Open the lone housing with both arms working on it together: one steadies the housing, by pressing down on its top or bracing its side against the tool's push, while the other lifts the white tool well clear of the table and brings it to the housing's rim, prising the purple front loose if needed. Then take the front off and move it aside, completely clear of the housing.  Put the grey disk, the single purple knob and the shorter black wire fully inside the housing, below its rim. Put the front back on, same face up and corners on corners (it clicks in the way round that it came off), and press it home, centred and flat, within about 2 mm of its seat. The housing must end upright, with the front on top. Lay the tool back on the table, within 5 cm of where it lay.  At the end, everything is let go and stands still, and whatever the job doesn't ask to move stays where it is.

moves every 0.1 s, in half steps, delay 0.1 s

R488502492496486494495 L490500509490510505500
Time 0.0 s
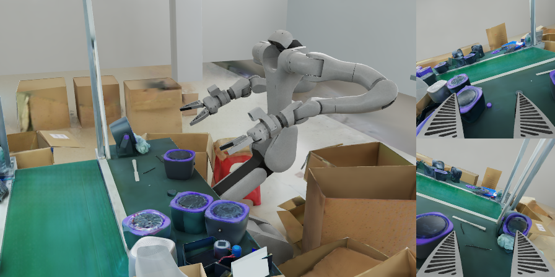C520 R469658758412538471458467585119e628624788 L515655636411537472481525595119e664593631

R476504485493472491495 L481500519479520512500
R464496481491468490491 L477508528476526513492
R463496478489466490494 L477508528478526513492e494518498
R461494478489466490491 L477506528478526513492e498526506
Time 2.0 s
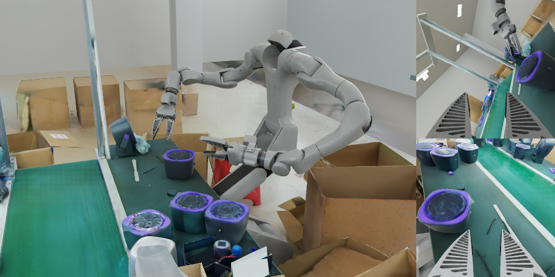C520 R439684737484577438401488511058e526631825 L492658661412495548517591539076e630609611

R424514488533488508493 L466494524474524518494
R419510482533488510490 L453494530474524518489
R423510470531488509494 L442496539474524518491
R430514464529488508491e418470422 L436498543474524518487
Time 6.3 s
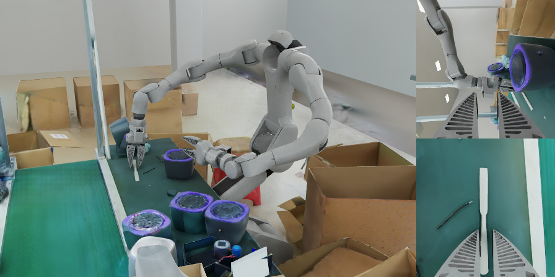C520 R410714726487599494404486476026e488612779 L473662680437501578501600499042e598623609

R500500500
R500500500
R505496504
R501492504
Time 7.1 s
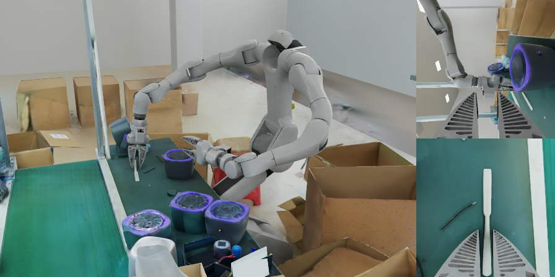C520 R411713726487599494404486476026e488612780 L473662680437501578501600499042e598623609

R497496501
R497498501
hold
hold
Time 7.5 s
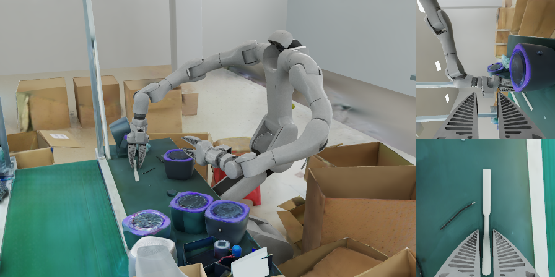C520 R410713726487599494404486476026e488611780 L473662680437501578501600499042e598623609

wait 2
R500504500
R500504500
hold
R503504497
R503504497
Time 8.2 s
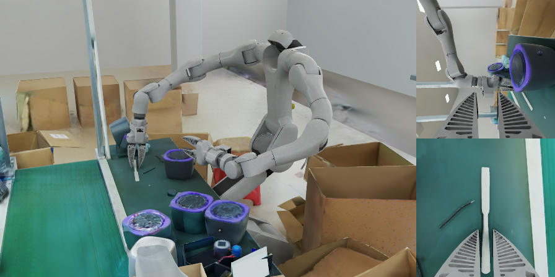C520 R410713727487599494404486477026e488612780 L473662680437501578501600499042e598623609

hold
hold
hold
hold
hold
R500502500
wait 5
R500502500
hold
hold
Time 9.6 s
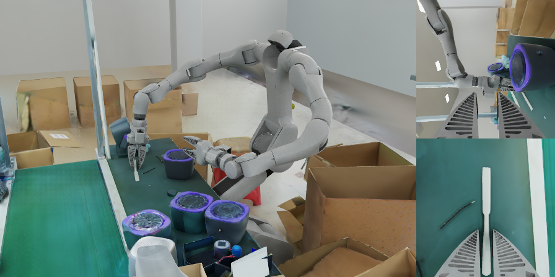C520 R410714727487599494404486476026e488612780 L473662680437501578501600499042e598623609

hold
hold
R500502500
R500504500
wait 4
R500500500500500500474
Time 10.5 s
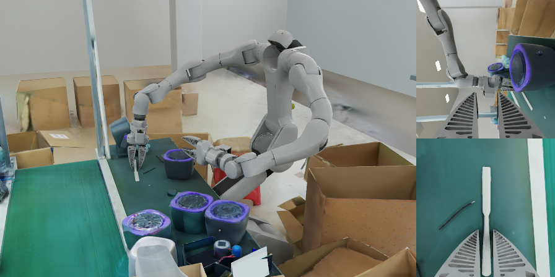C520 R410714727487599494404486476026e488612780 L473662680437501578501600499042e598623609

R500500500500500500474
R500500500500500500489
R502500501500500500489
R502500501500500500489
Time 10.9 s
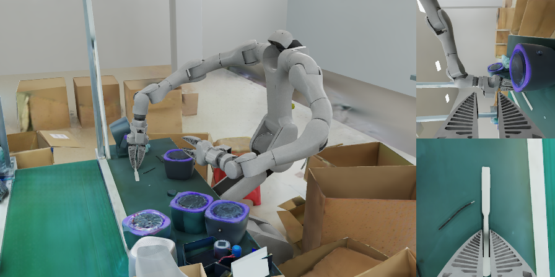C520 R410714726487599494404486476012e488612780 L473662680437501578501600499042e598623609

R500496500
R499492502
R499478502
R497462503
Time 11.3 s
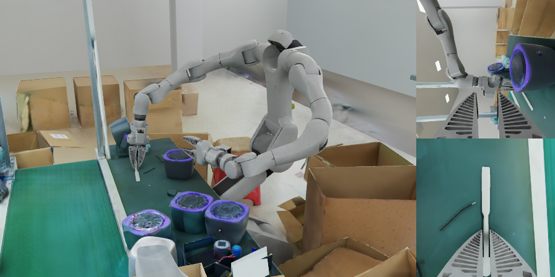C520 R411712726487599494404486476012e488611781 L473662680437501578501600499042e598623609

R493470502
R493484502
R497494503
R497494503
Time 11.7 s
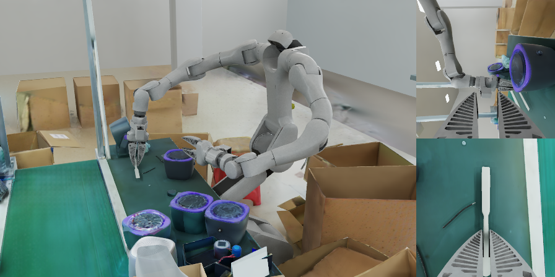C520 R411710726487599494404486476012e487610781 L473662680437501578501600499042e598623609

R497494503
R497494501
hold
hold
hold
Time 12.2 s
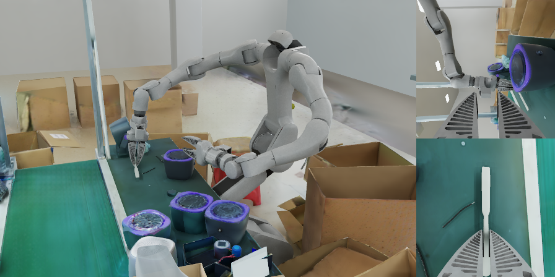C520 R410709726487599494404486476011e487609783 L473662680437501578501600499042e598624610

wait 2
R508472507 L497512501
R514444514 L496522505
R513430517 L494526504
R514430520 L492524504
R516430521 L492524504
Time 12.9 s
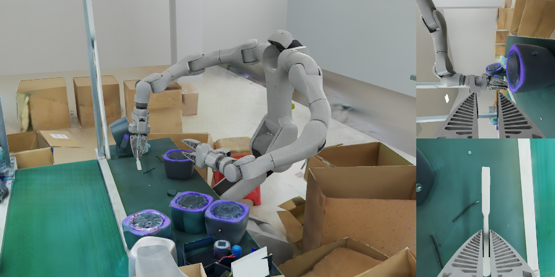C520 R414695729487599494404486476011e486602791 L472668682437501578501600499042e596626611

R518434521e494448540 L494524504
R532450530500504500490e501450551 L492526504
R538454535 L492526504
R543466541500506500490 L492524504
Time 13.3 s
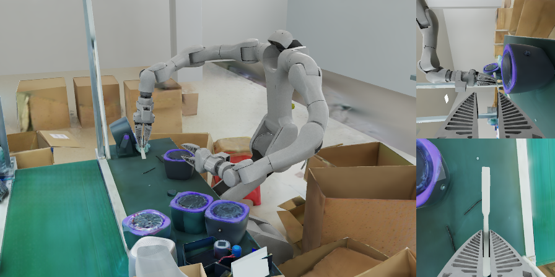C520 R420686734487599494404486477011e487596799 L472673683437501578501600499042e593628613

R550484545501506498490 L492524504
R558498546499506497490 L492524504
R562504548499506497490 L492524504
R561504549501506498490e528482557 L492524504
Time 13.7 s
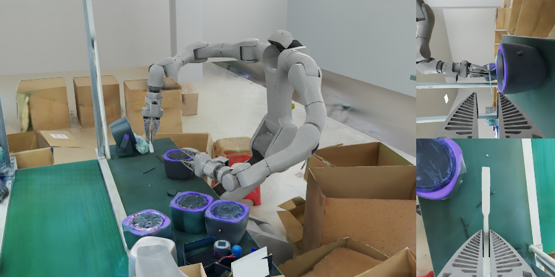C520 R431683743487599494403486481011e491593811 L471678684437501578501600499042e590630614

R562504548501506498490e532482554 L492524504
R552494544500506500490 L492524504
R554498545500506500490 L492518506
R561504549500506500490 L488514509
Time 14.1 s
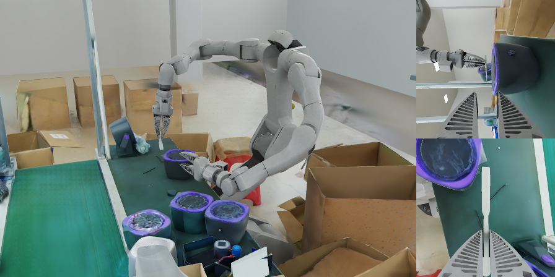C520 R442683751487599495402486485011e498592821 L470683685437501578501600499042e587632616

R561504549499506497490 L488512510
R563506550499506497490 L488506509
R558506546501506498490 L491500507
R554508539501506496490 L494500506
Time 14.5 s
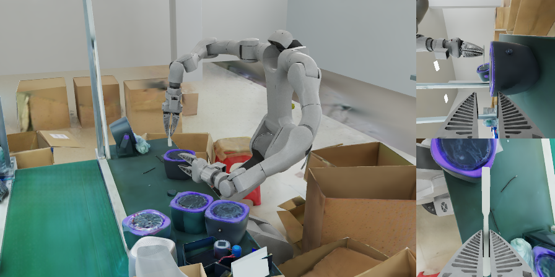C520 R453683760486599495402486488011e506591830 L468684687437501578500600499042e585633617

R542506530 L494504504
R534514523501504498490 L494502504
R526520516 L497504503
R526522511 L497502503
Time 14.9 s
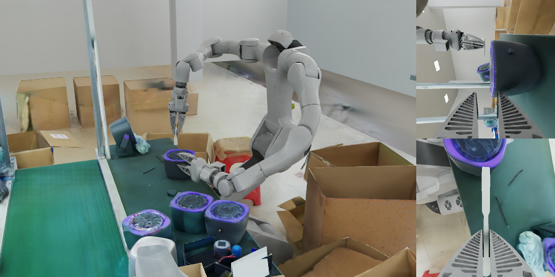C520 R458684765486599496401486491011e511592834 L467684687437501578500600499042e585634618

R522520510 L497502503
R518518509 L497502503
R515516501
R512516496
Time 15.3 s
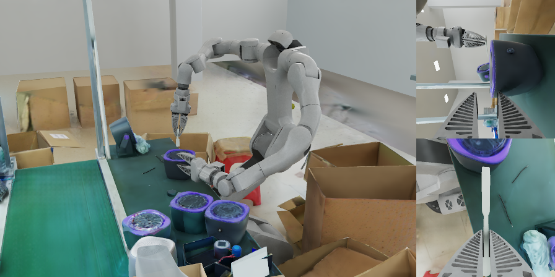C520 R460687766486599496401486491011e512592835 L467684688437501578500600499042e585634618

R511516493
R509514493
R506514494
R506510496
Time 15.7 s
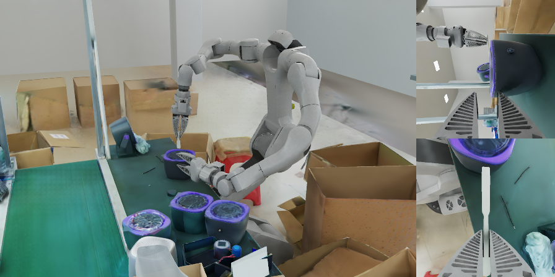C520 R461688765487599496401487491011e512592835 L466684688437501578500600499042e584634618

R505506498e496492499
R504504499e496492499
R494494494
R498498495
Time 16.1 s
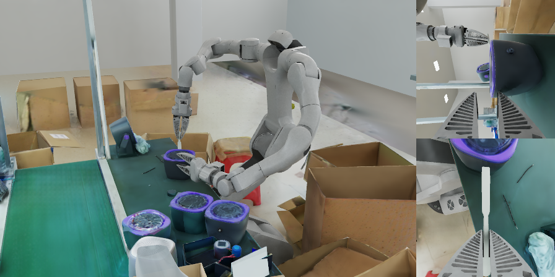C520 R462689765487599496401487491011e511592834 L466684688437501578500600499042e584634618

R501502496
hold
hold
hold
hold
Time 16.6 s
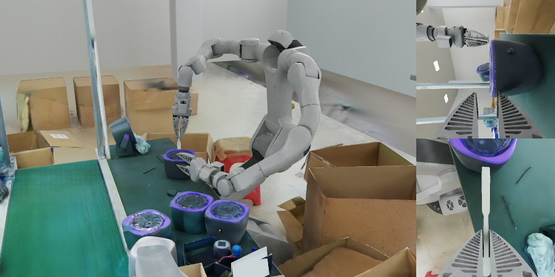C520 R462689765487599496401487491011e511592834 L466685688437501578501600499042e584634618

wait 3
R501500498
R500500494
R499500496
hold
hold
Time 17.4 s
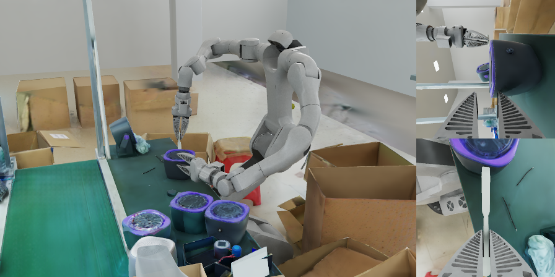C520 R462689764488599496401487490011e511592834 L466685688437501578501600499042e584634618

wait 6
L499500502
L499500504
L500500506
L500498506
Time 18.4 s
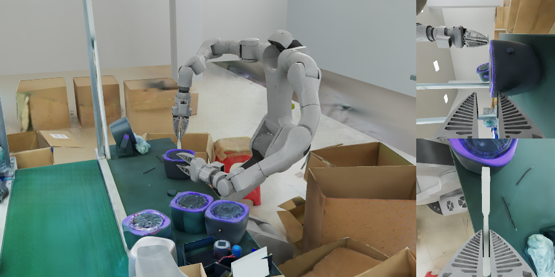C520 R462689764488599496401487491011e510592834 L466685688437501578501600499042e584634618

L500498506
L500498506
R501500498 L499498504
R502500494 L499496502
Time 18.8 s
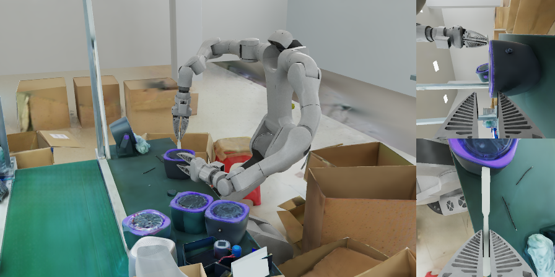C520 R462689764488599496401487491011e510592833 L466685689437502578501600499042e585634618

R501500492 L499496502
R501500490
R502498488e491488495 L501496503
R502498488e491486495 L501496503
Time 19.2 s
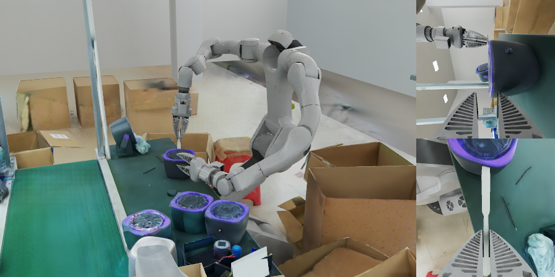C520 R463690764488599497401488492011e509592833 L466685689437502577501600498042e585634618

R493490483 L501496503
R495494485 L499496502
R503500486
R505498480
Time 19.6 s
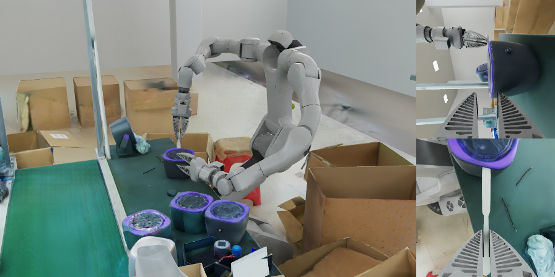C520 R462689762487599497401487492011e508590832 L466685689437502577501600498042e585634619

R504496478
R502498482
R503500480
R504500478e480486484
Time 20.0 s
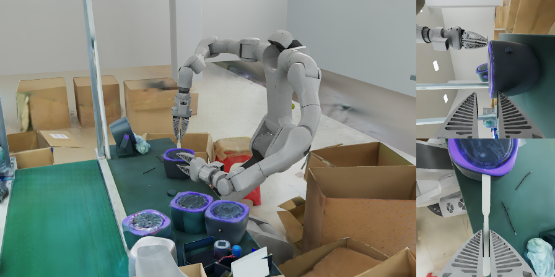C520 R462689759487599496401487492011e505590829 L466685689437502577501600499042e585634619

R504500478e480484484
R494492475
R494494475
R498496476
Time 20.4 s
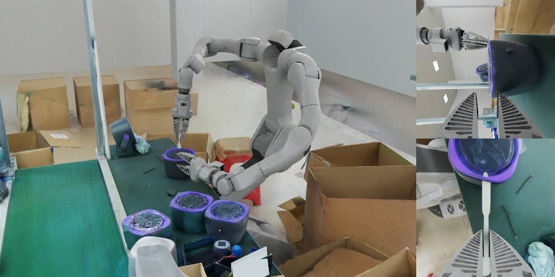C520 R462689755487599496401487491011e502589826 L466685690437501577501600499042e585634619

R504500478
R504502478
R504502478e481486481
R504502478e481482481
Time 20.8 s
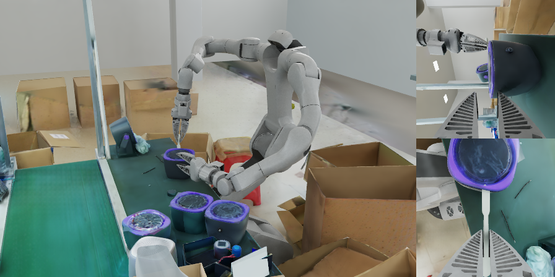C520 R463690751488599497401488492011e499588823 L466685690437501578501600499042e585634619

R499494474
R497496478
R499498480
R500502483
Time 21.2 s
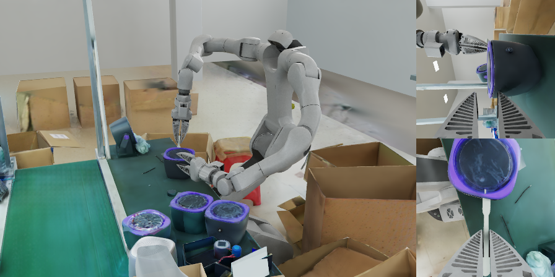C520 R463688746487599496401487491011e495586819 L466685690437501578501600499042e585634619

R502502482e483482481
R502502482e484476479
R494492476
R495494477
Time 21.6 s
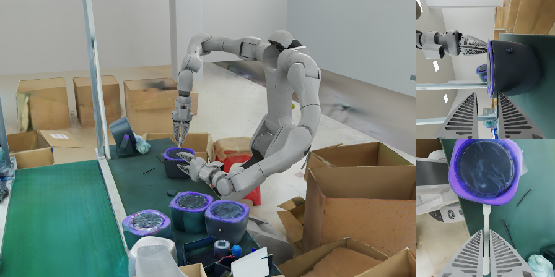C520 R463689743488599496401488491011e493585816 L466685690437501578501600499042e585634619

R499498478
R502500482e486480480
R502502484e486472480
R493492478
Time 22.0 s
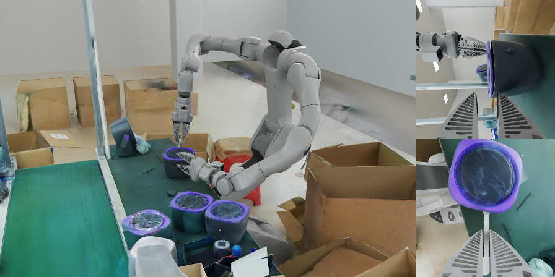C520 R464689740488599497401488491011e490583812 L466685690437501578501600499042e585634619

R493494483
R498494493
R497488497e497466497
R499488497e498456495
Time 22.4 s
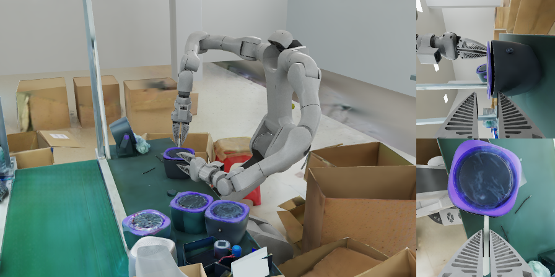C520 R465689739489599497401489491011e489580810 L466685690437501578501600499042e585634619

R488480492
R489482494
R498488499
R502494501e501474498
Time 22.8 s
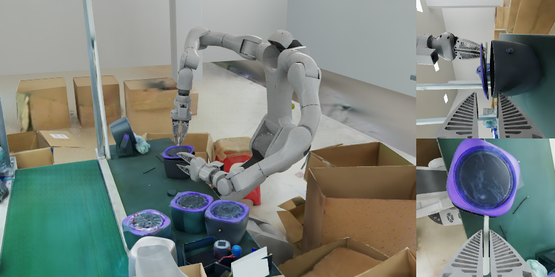C520 R463686737487599496401487491011e489575810 L466685690437501578501600499042e585634619

Re501478498
R491492495
R495496496
R497498497
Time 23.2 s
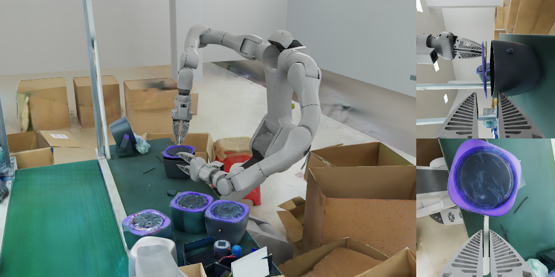C520 R464686738488599496401487491011e489573810 L466685690437501578501600499042e585634619

R496498499
hold
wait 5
R500500494
R500498487
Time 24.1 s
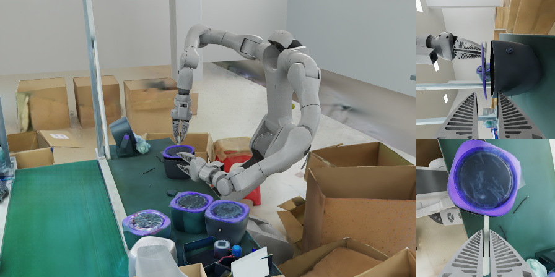C520 R463686738487599496401487491011e489572809 L466685690437501578501600499042e585634619

R504498484
R505500485e493476483
R505500491e495470483
R495492490 L500496500500500500474
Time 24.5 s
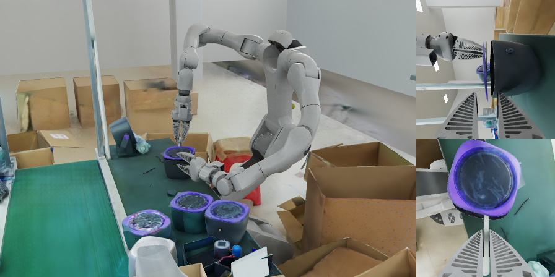C520 R464686735488599496401488491011e488571807 L466685690437501578501600499042e585634619

R496494494 L500492500500500500474
L501494498500500500491
Re500476494 L502496494498500499487
Re501472492 L501496496499500497485
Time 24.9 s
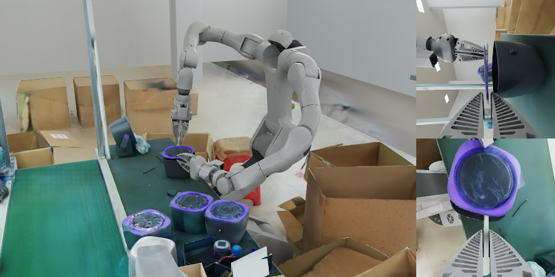C520 R464686736489599497401488491011e488568806 L466683690437500578500600500004e585634618

R492492493 L501498496
L501504496
L499504496
L499504496
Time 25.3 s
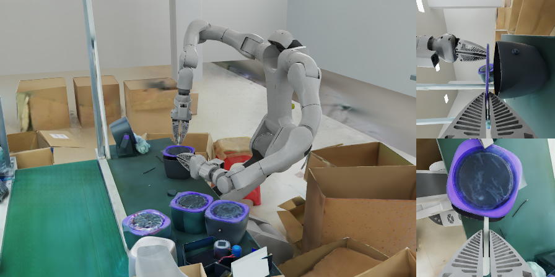C520 R463685735487599496401487491011e488566806 L466682690437501578501600500004e586634618

L499504496
L499504496
L499504496
L499504496
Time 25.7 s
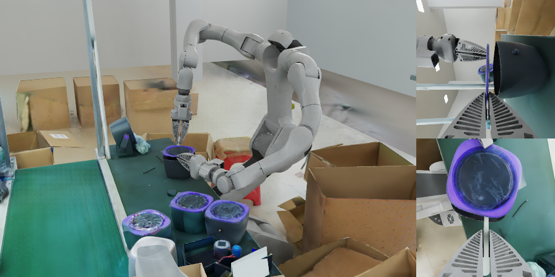C520 R463685735488599496401487491011e488565805 L466682690437501578501600500004e586634618

hold
hold
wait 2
L500484500
L500470500
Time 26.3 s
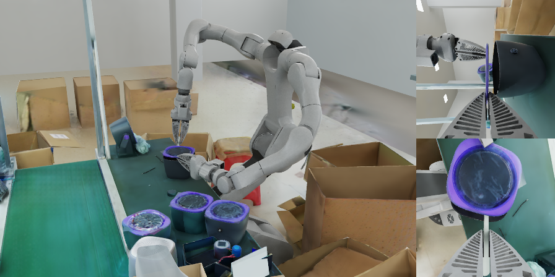C520 R463685735487599496401487491011e488565805 L466682689437502578501600498004e587633617

L517454487
L534450472
Re501482496 L532464475
R499498515e507478509 L535470474
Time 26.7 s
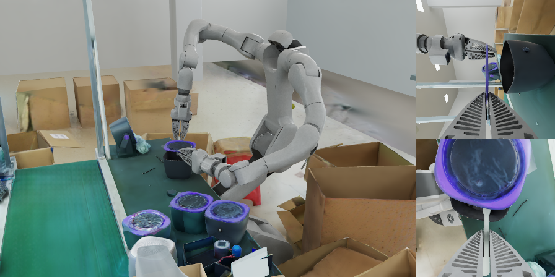C520 R464686736488599497401488491011e488564806 L469673685437502577501600499004e593629613

R492488523 L538462465
R494488534 L543460458
R470490519 L544468454
R448494503498498499490 L545472450500498500496
